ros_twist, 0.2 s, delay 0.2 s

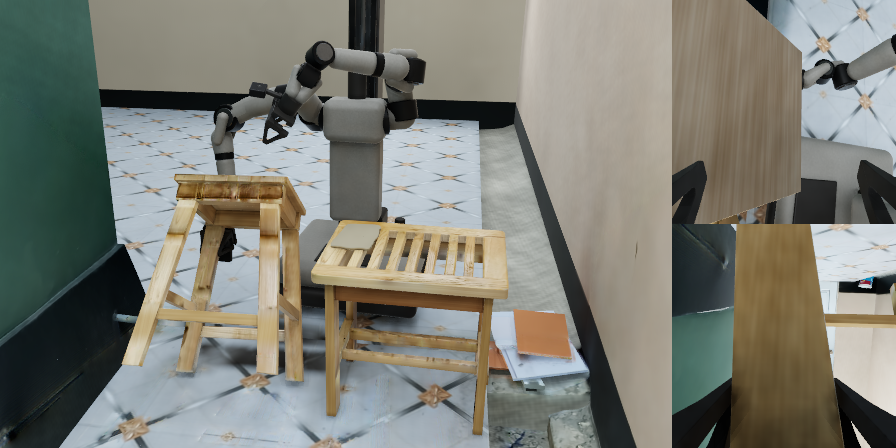R 357 -370 -263, 95 3 -30, -3 100 0, 55. L 392 -154 129, -20 -62 -75, -93 -12 35, 90. Camera 2079 452 510, -91 -23 -34, -24 97 0

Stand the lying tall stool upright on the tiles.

right_twist: {linear: {x: 0.024, y: -0.001, z: 0.013}, angular: {x: 0.00, y: 0.08, z: 0.01}}
right_gripper: {position: 0.016}
left_twist: {linear: {x: 0.000, y: 0.000, z: 0.000}, angular: {x: 0.00, y: 0.00, z: 0.00}}
left_gripper: {position: 0.090}
